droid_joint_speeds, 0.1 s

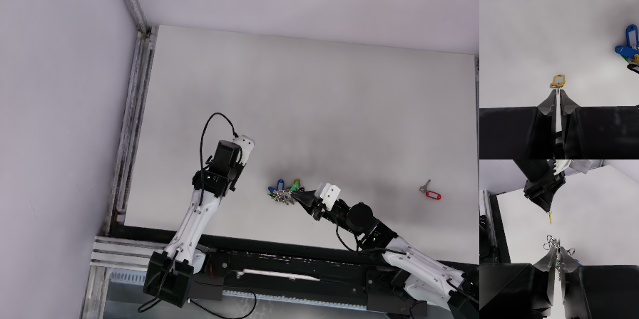R joints 54 73 34 31 -11 -1, 209 40 202, 41 90 -13, 91 -41 -1, 1. L joints -15 72 51 -42 4 8, 260 234 109, 42 -18 -89, -40 -92 0, 2. Camera 11 173 1369, 23 3 -97, 11 -99 0

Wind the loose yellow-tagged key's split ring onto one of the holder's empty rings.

[0.00, 0.00, 0.00, 0.00, 0.00, 0.00, 1.00, 0.00, 0.04, -0.07, 0.11, 0.00, 0.01, 1.00]
